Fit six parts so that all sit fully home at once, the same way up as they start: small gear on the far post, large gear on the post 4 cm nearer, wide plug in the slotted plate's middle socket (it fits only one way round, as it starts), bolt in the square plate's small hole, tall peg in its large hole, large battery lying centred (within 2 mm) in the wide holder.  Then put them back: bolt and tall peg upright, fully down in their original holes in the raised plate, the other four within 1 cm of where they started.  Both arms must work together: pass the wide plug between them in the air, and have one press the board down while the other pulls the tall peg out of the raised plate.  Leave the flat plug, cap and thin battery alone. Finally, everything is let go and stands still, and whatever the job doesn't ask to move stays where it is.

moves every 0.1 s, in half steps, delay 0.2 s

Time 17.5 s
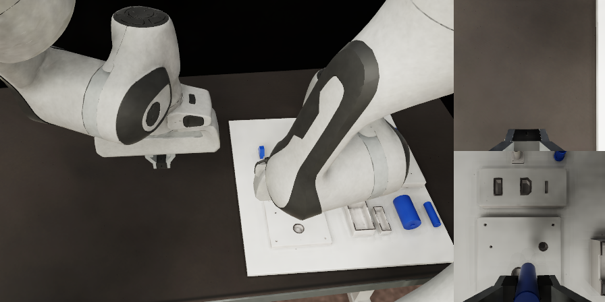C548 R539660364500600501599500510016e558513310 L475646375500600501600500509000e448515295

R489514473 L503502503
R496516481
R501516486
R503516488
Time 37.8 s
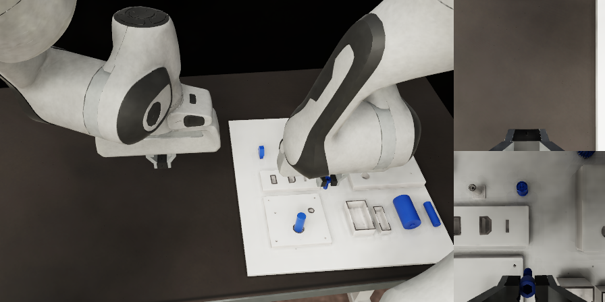C548 R550661378500600499600500510012e561516318 L475646375500600501600500509000e448515296

R482508461
R485510466
R488512471
R493514478
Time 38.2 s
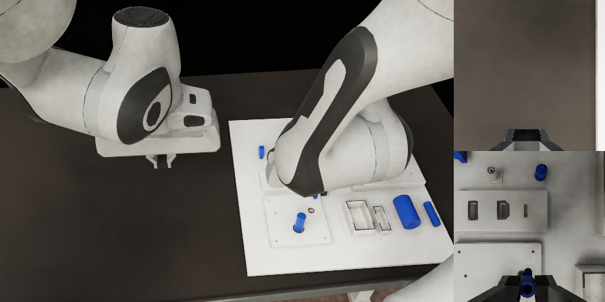C548 R545662373500600500600500510012e559516317 L475646375500600501600500509000e448515296

R496516483
R497516485
R499514485
R499512487
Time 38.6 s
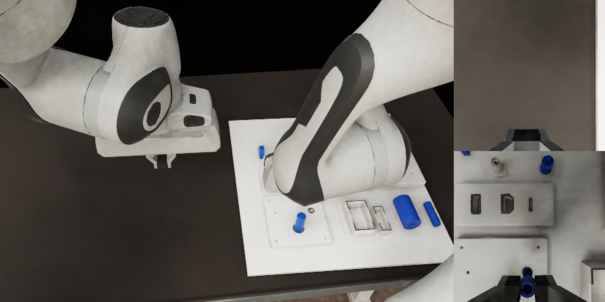C548 R544664372500600500600500510012e558516318 L475646375500600501600500509000e448515296

R499510487
R500508490
R500506490
R500506490
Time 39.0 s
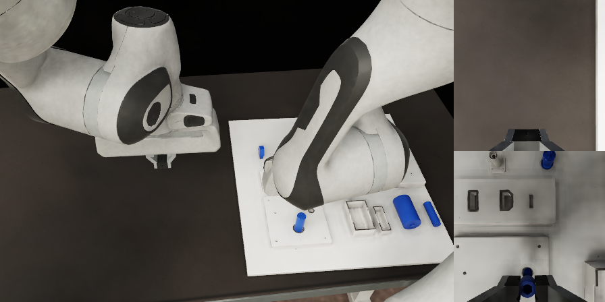C548 R544665371500600500600500510012e558517319 L475646375500600501600500509000e448515296

R500506492
R500506492
R500506492
R500504492
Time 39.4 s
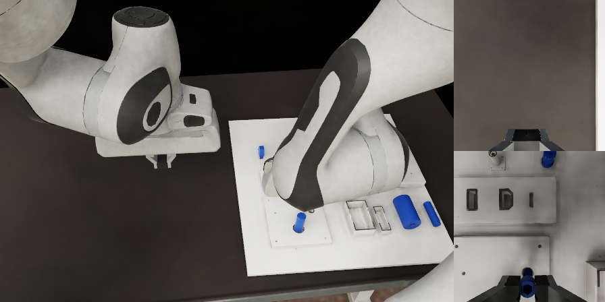C548 R544666371500600500600500510012e558517320 L475646375500600501600500509000e448515296

R499502494
R501502494
R501502494
R501502494
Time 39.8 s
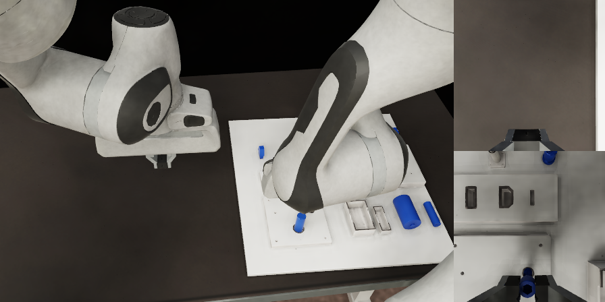C548 R544666370500600500600500510012e558518321 L475646375500600501600500509000e448515296

hold
hold
hold
hold
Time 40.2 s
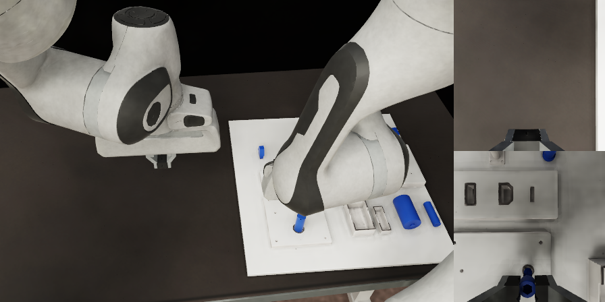C548 R544666370500600500600500510012e557518321 L475646375500600501600500509000e448515296

hold
hold
R500502502
hold
hold
hold
hold
hold
R502502502
hold
hold
hold
hold
hold
R500502502
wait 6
